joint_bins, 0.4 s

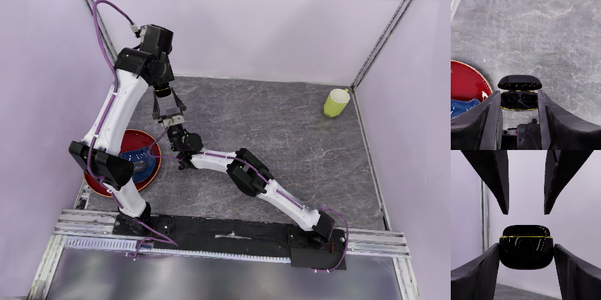R joints 63 160 129 82 28 -32, 385 249 276, 68 29 68, 39 -92 1, 54. L joints -17 97 116 -66 -30 -28, 403 257 329, 72 29 -63, 38 -92 1, 35. Camera -191 6 919, 50 3 -87, 7 -100 1

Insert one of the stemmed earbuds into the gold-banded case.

97 140 117 135 72 202 39 107 97 87 152 103 140 110
